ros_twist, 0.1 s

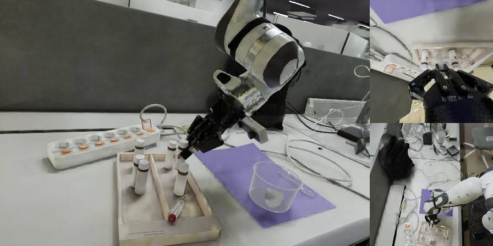R 503 59 85, 11 61 -78, -98 21 2, 23. Camera 78 330 350, 80 -48 -36, -45 -88 18

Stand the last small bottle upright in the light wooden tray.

twist: {linear: {x: 0.001, y: -0.001, z: -0.033}, angular: {x: 0.00, y: 0.00, z: 0.00}}
gripper: {position: 0.000}
